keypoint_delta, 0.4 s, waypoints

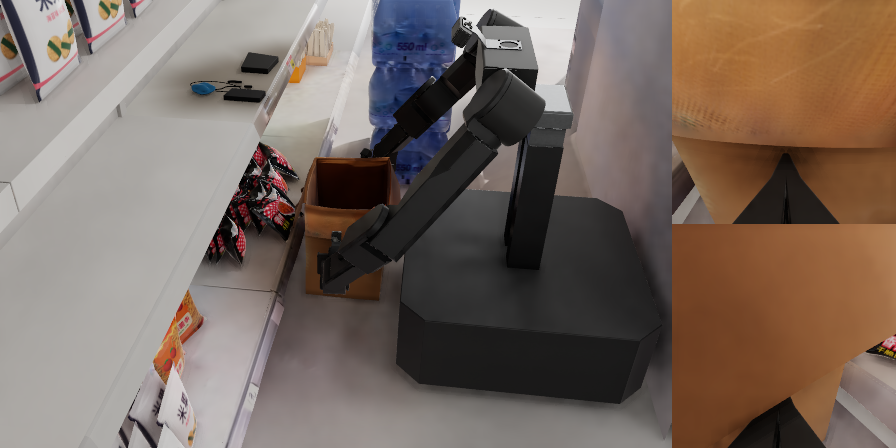R 42 1170 1889, -66 9 -75, -75 1 66, 0. L 5 1174 1604, 5 5 100, 100 0 -5, 0. Camera 1371, 0 56 83, 100 0 0

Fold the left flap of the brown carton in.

R500482508500500499500500499 L500500501499499499499499499
